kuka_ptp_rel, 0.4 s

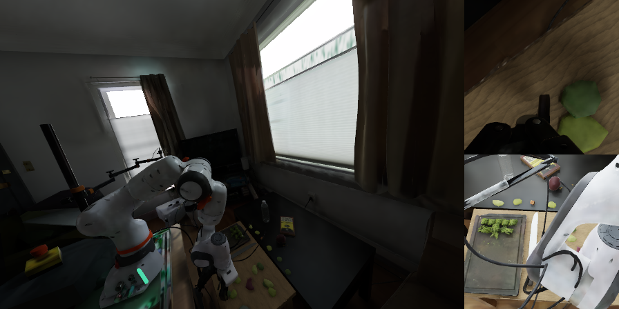R joints -24 66 6 -137 8 199 7, 305 -92 56, -5 6 -100, 60 80 2, 54. Camera 255 -620 885, 37 90 -22, 89 -41 -18

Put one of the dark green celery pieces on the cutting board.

PTP_REL {A1 0.01, A2 0.02, A3 -0.07, A4 -0.01, A5 -0.15, A6 0.03, A7 0.13}
